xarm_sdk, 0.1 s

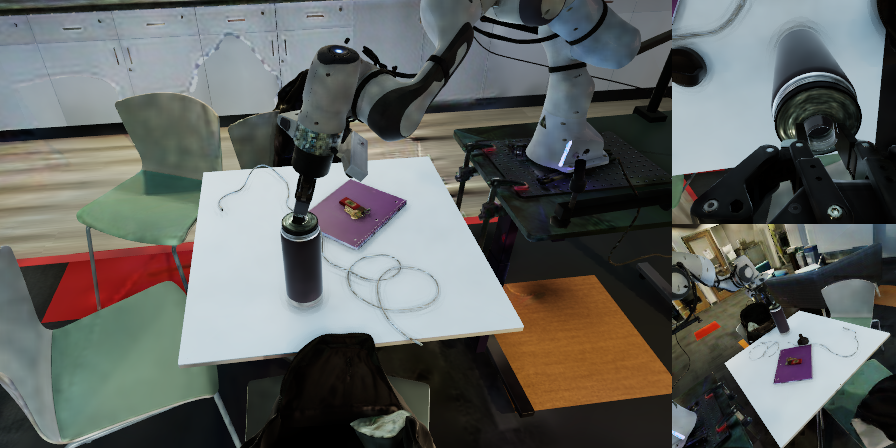R 751 298 246, 22 -5 -97, 22 98 0, 29. Camera 813 1122 860, -13 -78 -61, -99 17 0
arm.set_servo_cartesian([750.5, 298.4, 246.2, -179.9, 13.1, 167.5])
arm.set_gripper_position(284)

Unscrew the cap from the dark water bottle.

arm.set_servo_cartesian([745.5, 292.5, 241.6, -179.9, 13.8, 166.4])
arm.set_gripper_position(0)
